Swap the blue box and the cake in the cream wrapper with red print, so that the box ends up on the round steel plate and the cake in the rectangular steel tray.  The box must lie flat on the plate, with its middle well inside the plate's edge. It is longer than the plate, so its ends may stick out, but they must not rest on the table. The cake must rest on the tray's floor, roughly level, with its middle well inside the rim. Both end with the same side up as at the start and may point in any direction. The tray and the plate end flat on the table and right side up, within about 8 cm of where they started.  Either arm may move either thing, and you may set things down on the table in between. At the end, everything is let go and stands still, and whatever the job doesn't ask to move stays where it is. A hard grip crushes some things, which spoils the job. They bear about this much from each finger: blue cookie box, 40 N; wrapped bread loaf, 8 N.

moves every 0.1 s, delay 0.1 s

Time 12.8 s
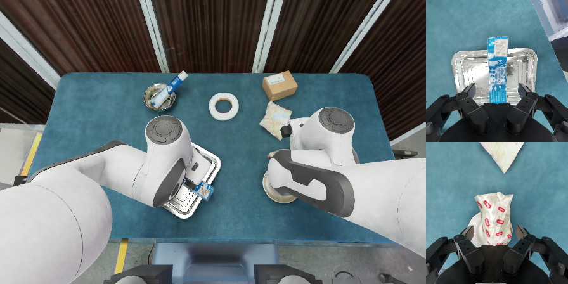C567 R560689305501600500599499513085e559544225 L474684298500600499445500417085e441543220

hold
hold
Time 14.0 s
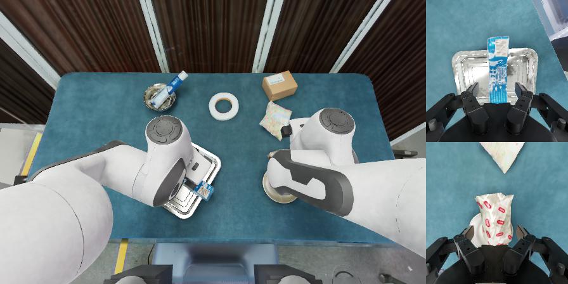C567 R560689306500600501599500513085e559544225 L474685298500600500445500417072e441543220

R500529500 L497528497500497500500
R500528500 L497526498500497501500
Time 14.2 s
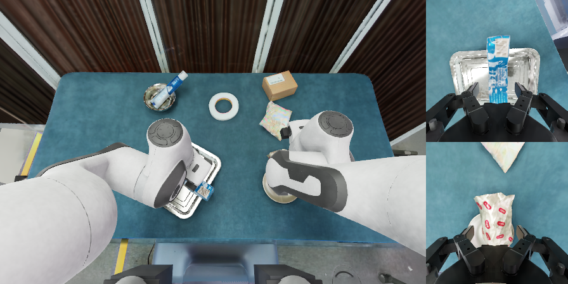C567 R560692305500600501599500513085e558545228 L475688298500600500445500417072e442544223

R499524501 L497522499500497501500
R498520502 L497517499
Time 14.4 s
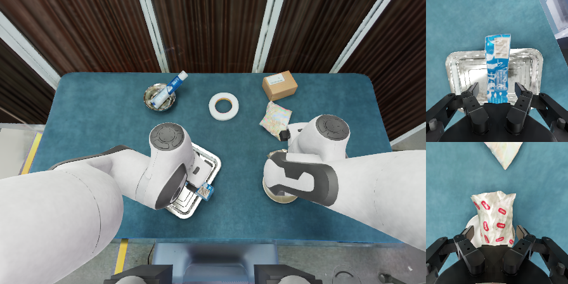C567 R560696305500600501599500513085e557546231 L475692297500600500445500417072e442545226

R498517503 L497514500
R498514504 L496512501
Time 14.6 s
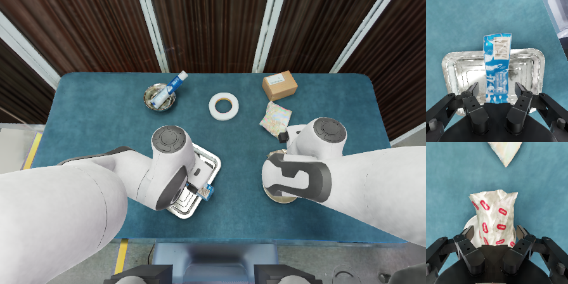C567 R560698305500600501599500513085e556546234 L475694297500600500445500417072e443545229

R499513505 L496511501
R499514505 L496512502
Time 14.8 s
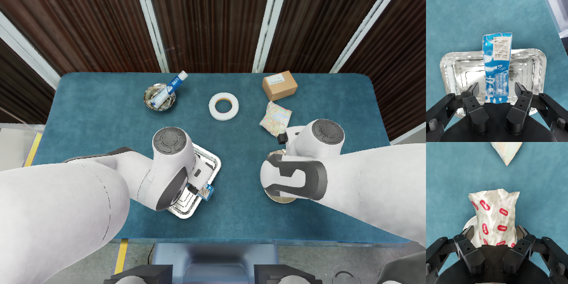C567 R560700304500600501599500513085e555547235 L475695297500600500445500416072e443546230

R500512505 L496510502
R500510505 L496508502
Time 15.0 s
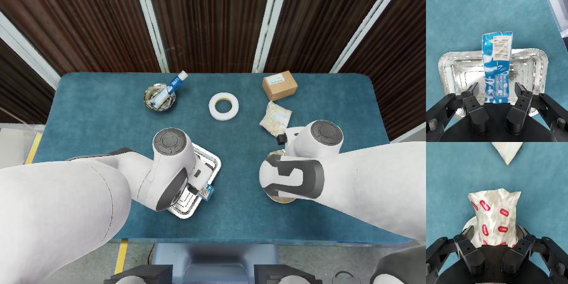C567 R560701304500600501599500513085e555548236 L475697297500600500445500416072e444546231

R500508505 L497505502
R500506505 L497503502
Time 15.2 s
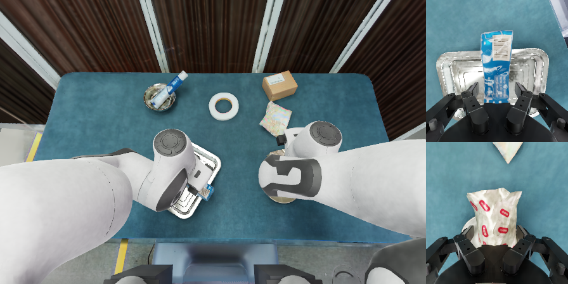C567 R560702304500600501599500513085e555548237 L475698297500600500445500416072e444546232

R500504505 L497502502
R500504505 L497502503
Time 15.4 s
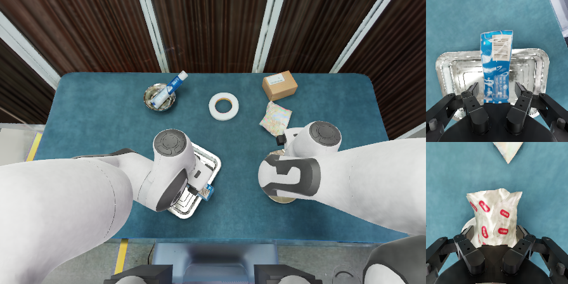C567 R560702305500600501599500513085e555548238 L475698297500600500445500416072e444547232

R500503503 L497502502
R500502502 L498502502
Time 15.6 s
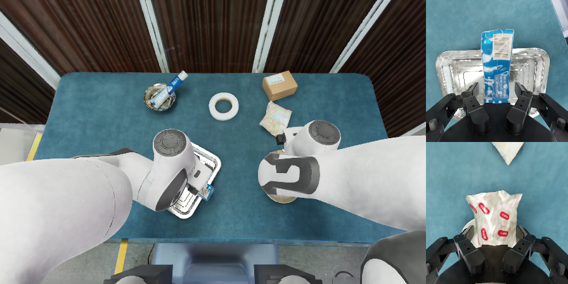C567 R560703305500600501599499513085e555549239 L474698297500600500446500416072e444547232

L499501501
hold
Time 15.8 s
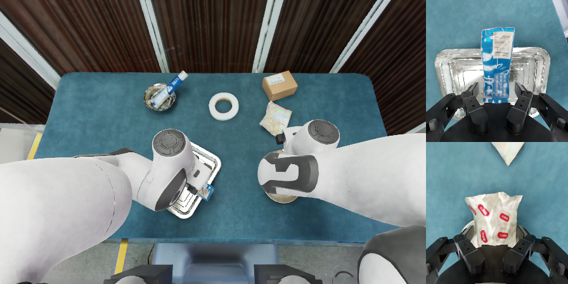C567 R560703306501600500599499513085e554549240 L474698297500600500447500415072e444547233

hold
hold
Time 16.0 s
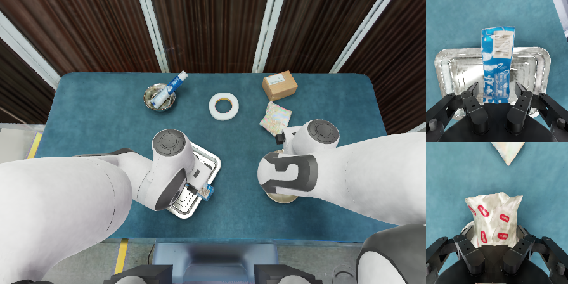C567 R560703306501600500599499513085e554549240 L474698297500600500447500415072e444547233

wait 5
R500499499500500501487 L500500500500500500468
R500499499500500501487 L500500500500500500468
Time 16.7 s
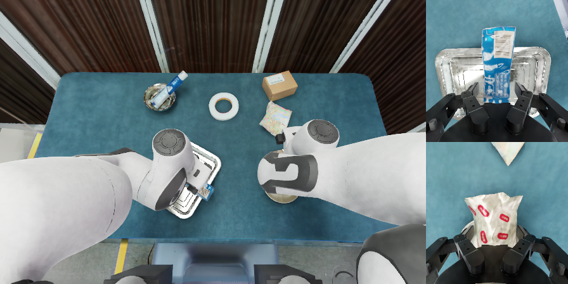C567 R560703306501600500599499513083e554549240 L474698297500600500447500415070e444547233

R500499499500499500490 L500500500500500500471
L500500499500500500480
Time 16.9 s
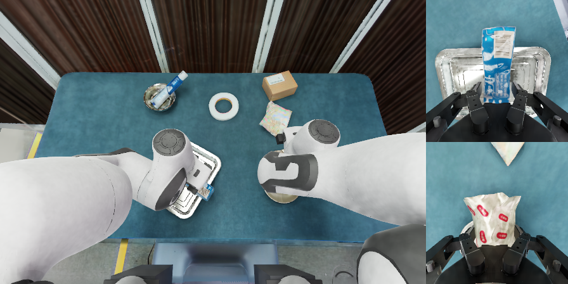C567 R560703306500600500599500513072e554549240 L474698297500600500447500415055e444547233

L500500499500500500489
hold
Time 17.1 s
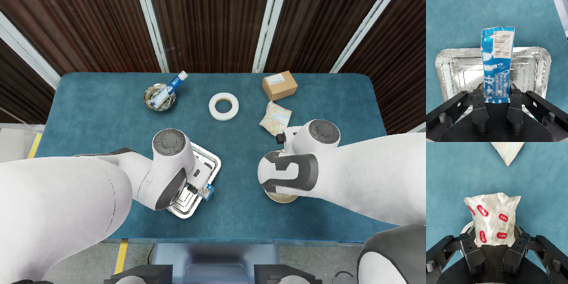C567 R560703306500600500599500513072e554549240 L474698298500600500447500415041e444547233

hold
hold
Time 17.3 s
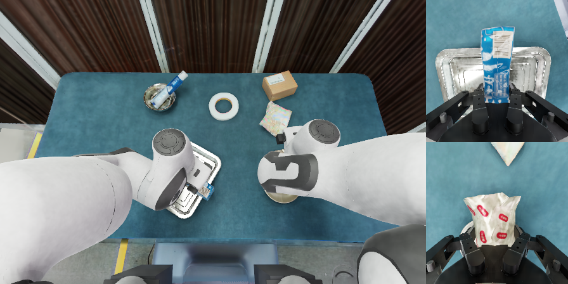C567 R560703306500600500599500513072e554549240 L474698298500600500447500415040e444547233

hold
hold
hold
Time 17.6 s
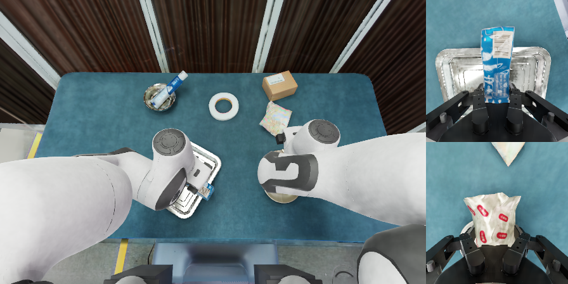C567 R560703306500600500599500514072e554549240 L474698298500600500447500415040e444547233

hold
hold
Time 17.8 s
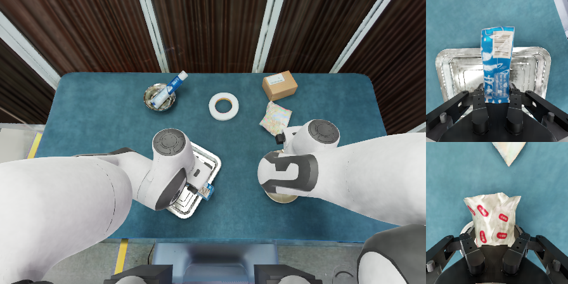C567 R560703306500600500599500514072e554549240 L474698298500600500447500415040e444547233

R500493498 L500496499
R500487498 L500491499
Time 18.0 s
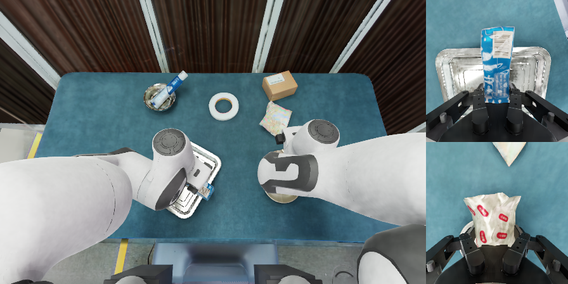C567 R560703306501600500599499515072e555549240 L474698298500600500447500415040e444547233

R500474499 L500481499
R500462499 L500470499
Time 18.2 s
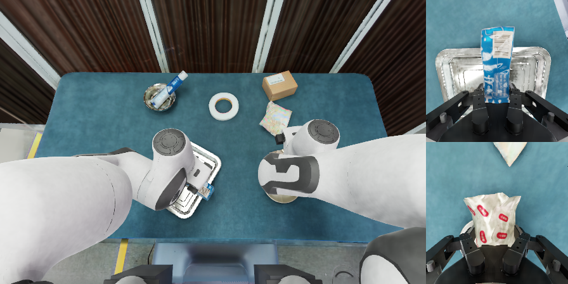C567 R560702306501600500599499516072e555548239 L474698298500600500447500415040e444547233

R499451499 L500459498
R499444498500503501500 L500449498
